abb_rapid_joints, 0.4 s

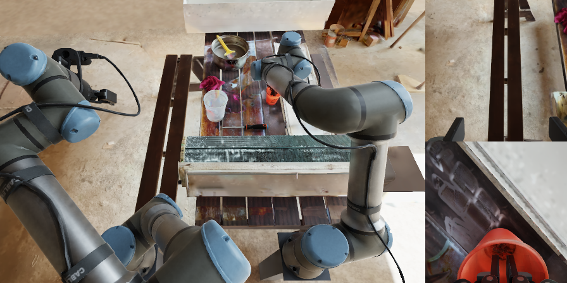R joints -78 -128 -77 -65 92 55, 727 -286 64, -1 0 -100, -69 -72 1, 10. L joints -47 -54 -111 -84 72 40, 378 364 416, 48 -1 -88, -1 -100 0, 87. Camera -122 24 997, 52 0 -85, -1 -100 0
T_ROB_R: MoveAbsJ [-78.0,-128.3,-77.2,-64.8,91.6,55.4], vmax, fine, tool0;
T_ROB_R: g_MoveTo 10.4;
T_ROB_L: MoveAbsJ [-46.5,-54.3,-110.6,-84.3,72.2,40.2], vmax, fine, tool0;
T_ROB_L: g_MoveTo 87.4;

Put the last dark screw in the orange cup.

T_ROB_R: MoveAbsJ [-76.9,-122.8,-73.2,-74.3,91.6,56.5], vmax, fine, tool0;
T_ROB_R: g_MoveTo 45.4;
